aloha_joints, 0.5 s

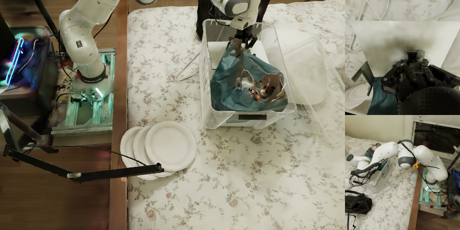R joints 21 46 -14 -79 -5 125 108, 734 85 173, 5 -24 -97, 100 -4 7, 36. Camera 310 -715 1068, 4 46 -89, 100 -8 1
[0.359, 0.795, -0.236, -1.384, -0.094, 2.175, 1.876, 0.41]

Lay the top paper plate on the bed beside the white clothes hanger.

[0.368, 0.758, -0.241, -1.411, -0.099, 2.179, 1.888, 0.59]
